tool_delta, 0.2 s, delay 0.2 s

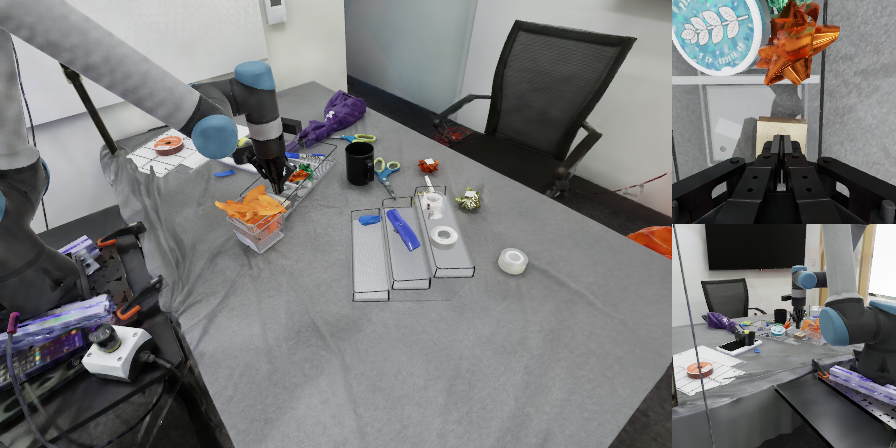R -179 535 735, 0 100 0, 89 0 -46, 1. Camera 611, -4 67 74, 100 6 0

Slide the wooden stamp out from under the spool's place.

R499500514500500500499
